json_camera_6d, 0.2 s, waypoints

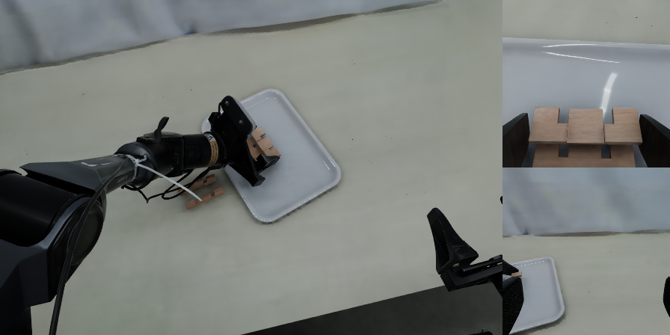R 282 55 450, -24 -78 57, 97 -19 15, 99. L 19 -45 704, 69 -11 72, 52 76 -38, 74. Camera 653, 0 -43 -90
{"right": {"position": [0.282, 0.055, 0.450], "rotation": [0.005, -0.590, -0.808, 0.970, -0.195, 0.148], "gripper": 0.099}, "left": {"position": [0.019, -0.045, 0.704], "rotation": [0.509, -0.636, -0.581, 0.518, 0.765, -0.383], "gripper": 0.074}}

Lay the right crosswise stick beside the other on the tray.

{"right": {"position": [0.282, 0.055, 0.450], "rotation": [0.005, -0.589, -0.808, 0.970, -0.195, 0.148], "gripper": 0.099}, "left": {"position": [0.025, -0.047, 0.705], "rotation": [0.514, -0.610, -0.603, 0.488, 0.786, -0.379], "gripper": 0.063}}
